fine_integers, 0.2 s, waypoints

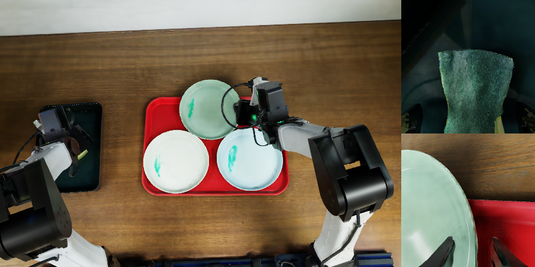R 445 -100 37, 61 34 -71, 8 -92 -38, 29. L 351 398 24, 37 33 -87, 65 -76 -1, 74. Camera 21 21 916, 37 0 -93, -4 -100 -2
44472,-10002,3655,-25954,730,-9115,2886,35093,39813,2360,-26913,-9950,-7015,7442

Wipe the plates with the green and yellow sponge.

44504,-10213,3584,-26050,824,-9191,2792,35333,39603,2271,-27158,-9702,-7164,7390
